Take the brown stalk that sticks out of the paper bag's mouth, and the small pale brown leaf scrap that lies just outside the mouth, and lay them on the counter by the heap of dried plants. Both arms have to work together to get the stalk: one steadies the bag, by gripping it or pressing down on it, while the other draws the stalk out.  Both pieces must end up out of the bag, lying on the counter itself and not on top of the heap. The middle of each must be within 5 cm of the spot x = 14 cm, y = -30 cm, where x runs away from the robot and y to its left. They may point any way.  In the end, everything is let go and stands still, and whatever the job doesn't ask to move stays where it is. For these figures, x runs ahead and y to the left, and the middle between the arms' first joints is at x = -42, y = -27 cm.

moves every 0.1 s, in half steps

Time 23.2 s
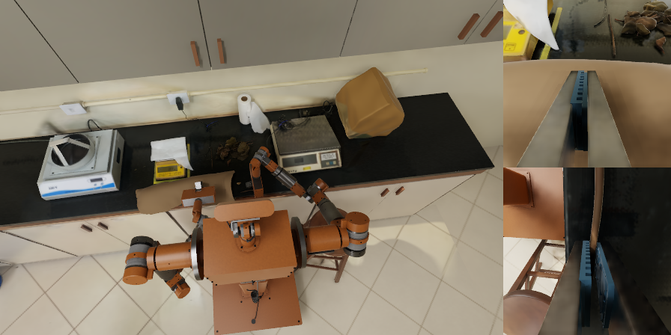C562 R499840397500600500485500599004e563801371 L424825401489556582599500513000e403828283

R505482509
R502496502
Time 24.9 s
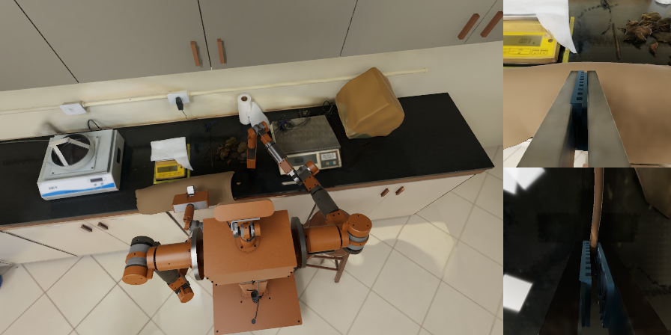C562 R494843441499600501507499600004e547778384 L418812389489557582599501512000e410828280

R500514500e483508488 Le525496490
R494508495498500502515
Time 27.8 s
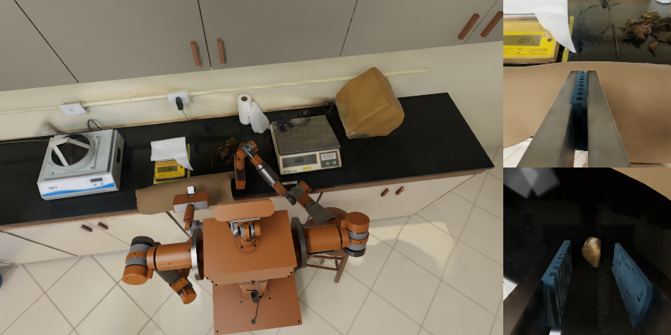C562 R474842409489599500491500600029e540796366 L419812389489557582599501512000e413827278

R502522498
R500514498
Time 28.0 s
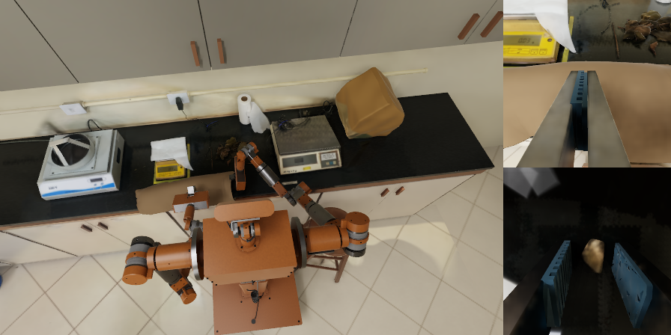C562 R474844409490599499491500600029e540796365 L419812389489557582599501512000e413827278

R500506500500502500495
R502502500500502500495
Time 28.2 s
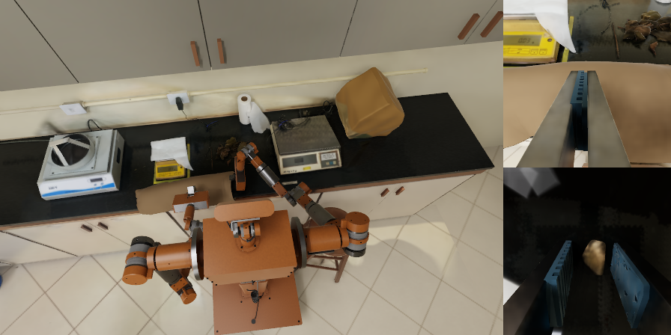C562 R474845409490599499492500600026e540797365 L419812389489557582599501512000e413827278

R500502500500500500492
R500500500500498500492
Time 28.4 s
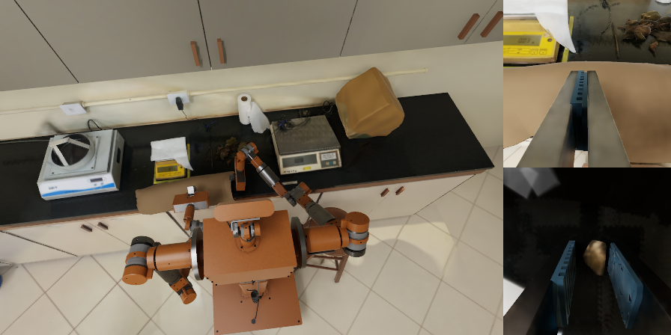C562 R474845409489599499492500600021e540797365 L419812389489557582599501512000e413827278

R500500500500500500492
R500500502500500500492
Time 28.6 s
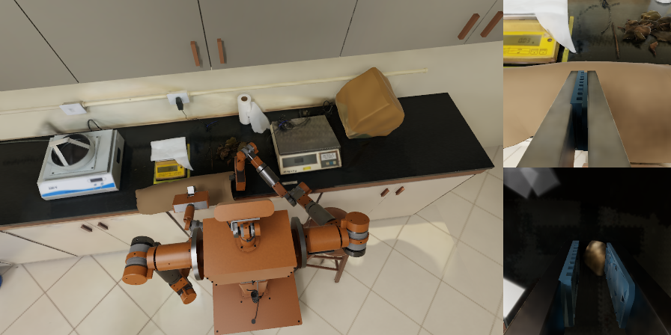C562 R474845409489599499492500600016e540797365 L419812389489557582599501512000e413827278

R502500500500500500493
R500500500500500500494
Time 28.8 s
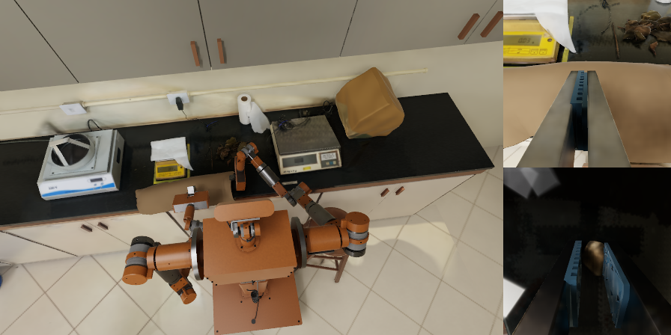C562 R474845409489599499492500600014e540797365 L419812389489557582599501512000e413827278

R500500500500500500494
R500500500500500500495
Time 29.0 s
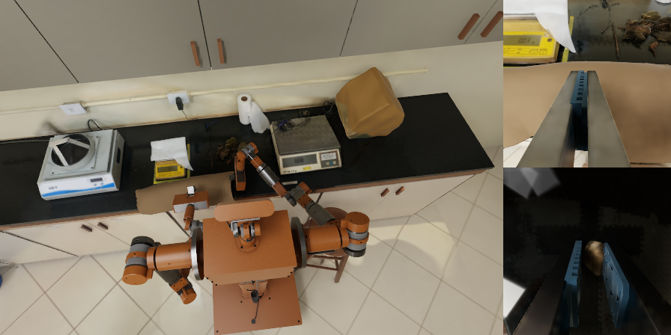C562 R474845409489599499492500600014e540797365 L419812389489557582599501512000e413827278

R500500500500500500495
R502488502500500500506
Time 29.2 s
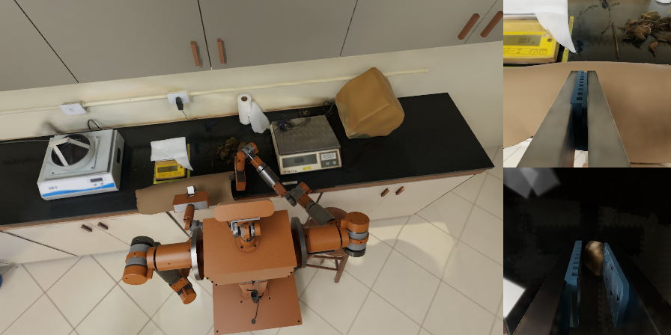C562 R474845409490599499492500600014e540796365 L419812389489557582599501512000e413827278

R504478502
R504476504
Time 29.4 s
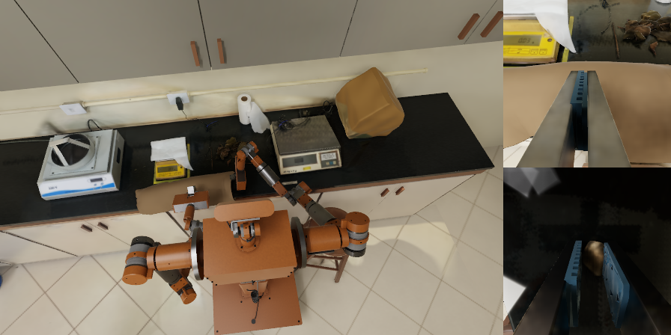C562 R475843409491600499491500600014e540796366 L419812389489557582599501512000e413827278

R504476504
R502486502e492498497
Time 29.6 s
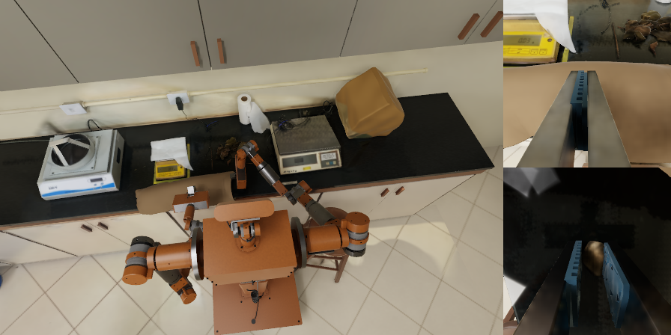C562 R476841410491600499492500600014e540795366 L419812389489557582599501512000e413827278

R500496500e493502493
hold
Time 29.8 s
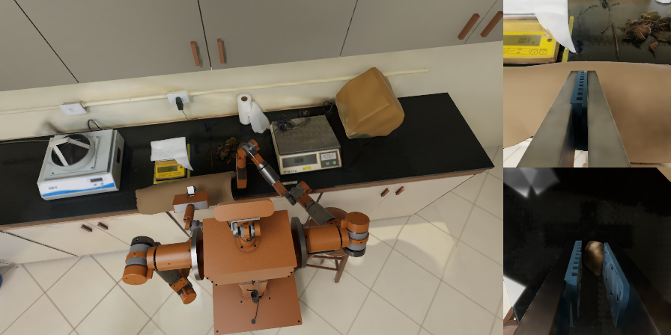C562 R476841410491600500492500600014e540795366 L419812389489557582599501512000e413827278

hold
hold
R506498517
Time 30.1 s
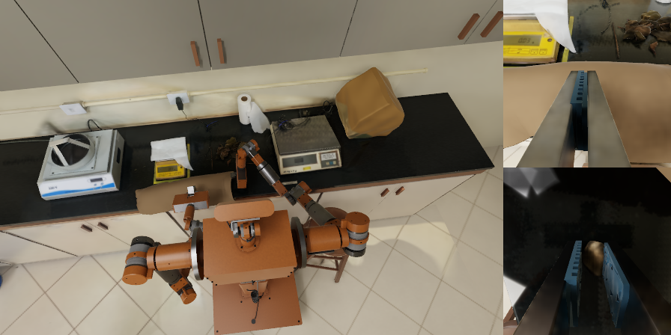C562 R476840410491600500492500600014e540795366 L419812389489557582599501512000e413827278

R513498533
R520498556
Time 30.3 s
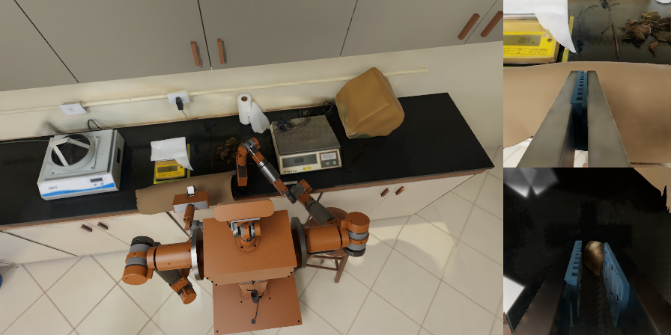C562 R477840415490600500491500600014e541793369 L419812389489557582599501512000e413827278

R531498573
R531500573
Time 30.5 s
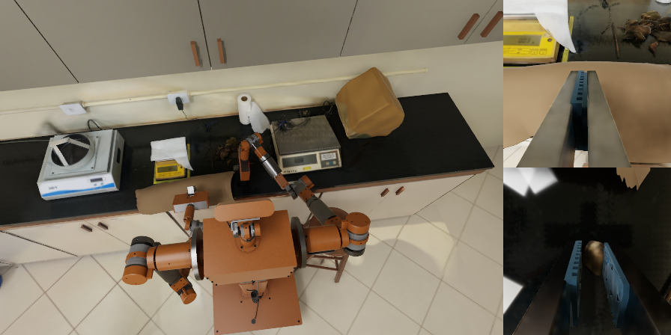C562 R480840423490600500491500600014e542790373 L419812389489557582599501512000e413827278

R527504567
R516514540
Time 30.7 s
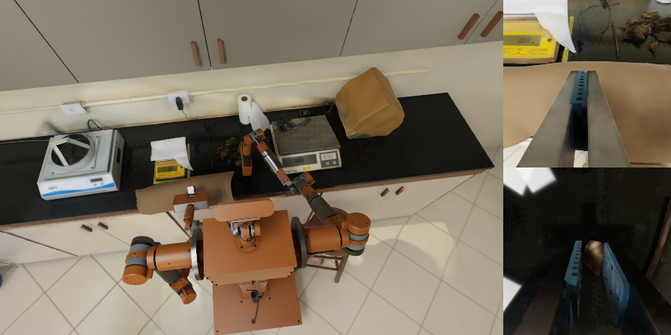C562 R483841429490600500492499600014e543787375 L419812389489557582599501512000e413827278

R508524517e492500495
R503522506e489506489
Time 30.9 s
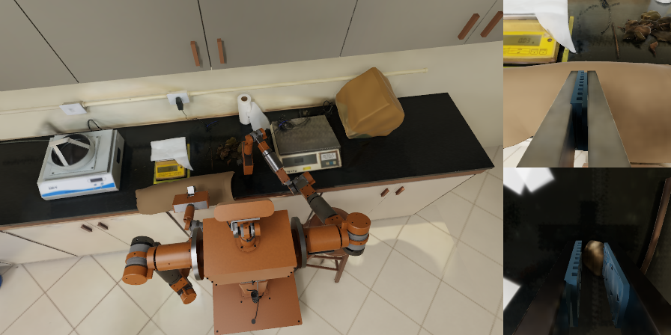C562 R484844431491600500492499600014e542787375 L419812389489557582599501512000e413827278

R496514498
R498506498
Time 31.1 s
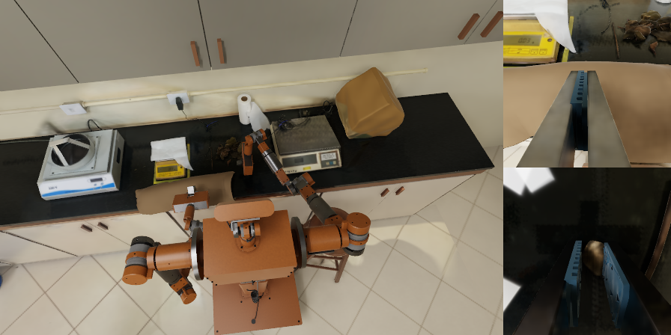C562 R484845431490600500492499600014e542787375 L419812389489557582599501512000e413827278

hold
hold
hold
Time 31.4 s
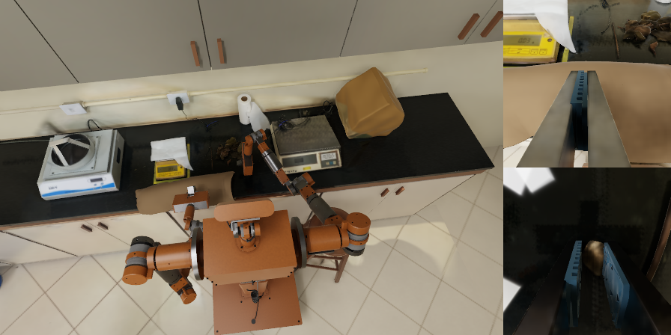C562 R484845431490600500492499600014e542787375 L419812389489557582599501512000e413827278

R500500500500500500514
R500500500500500500511
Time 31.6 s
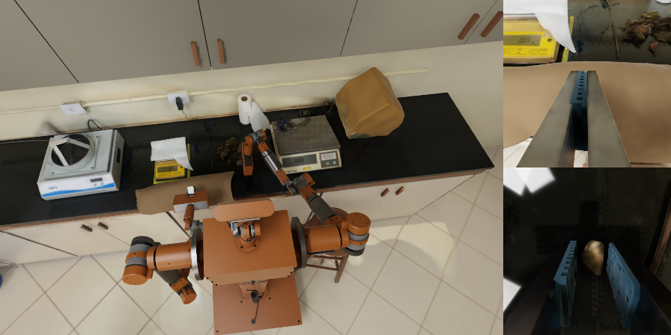C562 R484845431490600500492499600023e542787375 L419812389489557582599501512000e413827278

hold
hold
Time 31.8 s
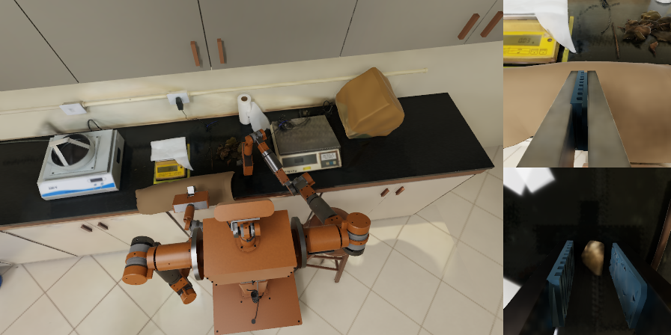C562 R484845431490600500492499600025e542787375 L419812389489557582599501512000e413827278

hold
hold
R502480500
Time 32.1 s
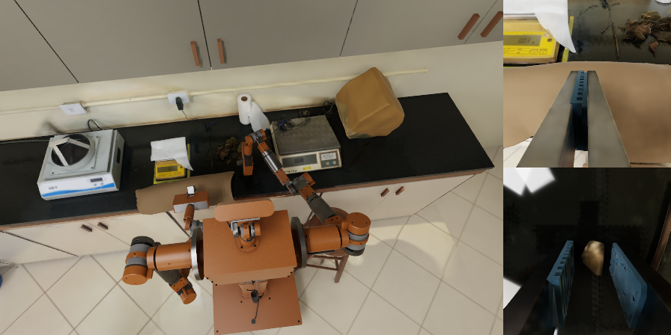C562 R484844431491600499492500600025e542787375 L419812389489557582599501512000e413827278

R502458500
R513434489
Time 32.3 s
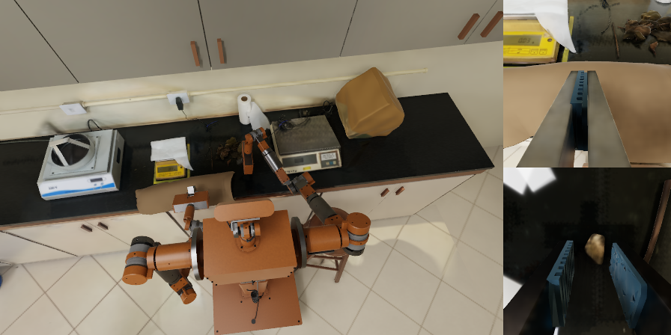C562 R485839430491600499492500600025e542786375 L419812389489557582599501512000e413827278

R524418478
R542434462
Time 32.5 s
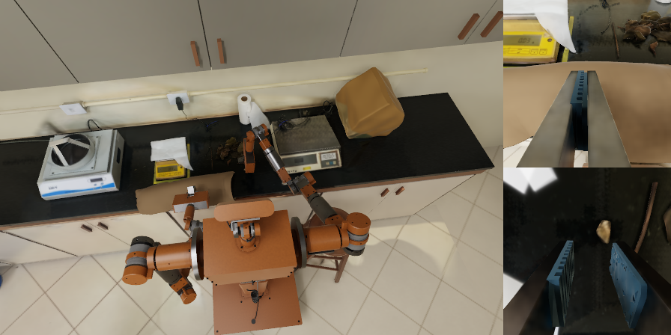C562 R488830426491600499491500600025e544788375 L419812389489557582599501512000e413827278

R557452449e526544477
R548472459e519536476
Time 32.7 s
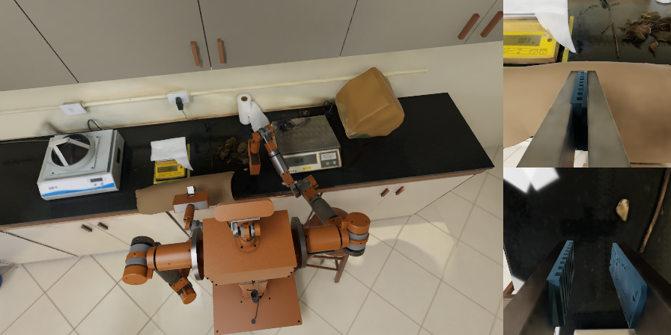C562 R494825421491600499491500600025e547792373 L419812389489557582599501512000e413827278

R531484471
R514492485
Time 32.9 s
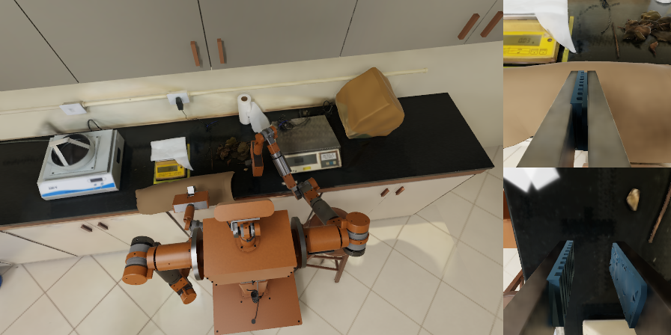C562 R497824418491600500491500600025e548794372 L419812389489557582599501512000e413827278

R502500498
R500500500
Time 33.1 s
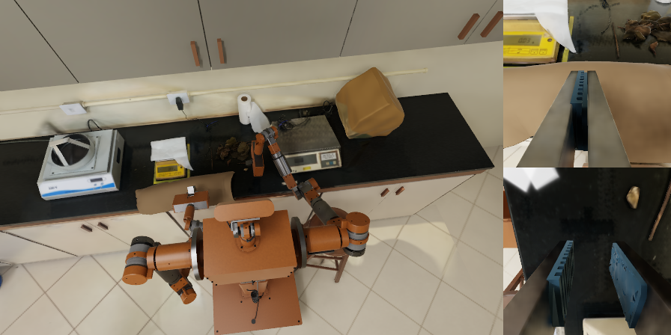C562 R497824418491600500492499600025e548794372 L419812389489557582599501512000e413827278

hold
hold
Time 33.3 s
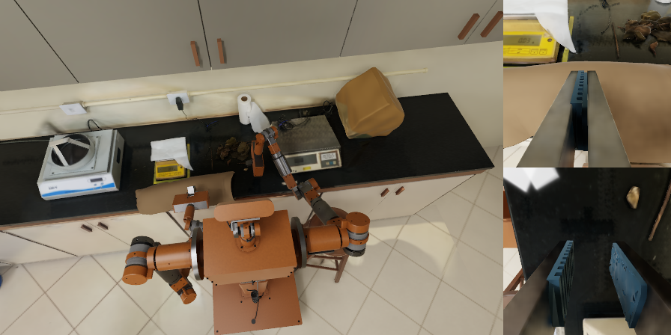C562 R497824418491600500492499600025e548794372 L419812389489557582599501512000e413827278

hold
hold
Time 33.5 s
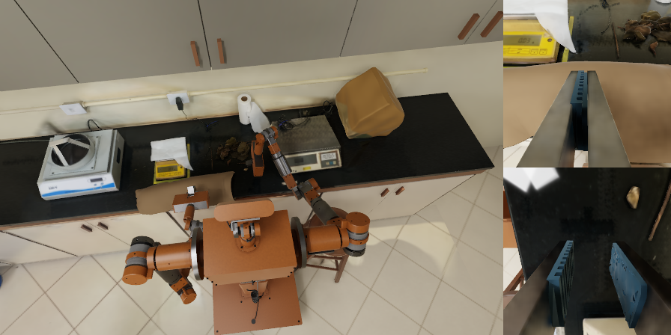C562 R497824418491600500492499600025e548794372 L419812389489557582599501512000e413827278

hold
hold
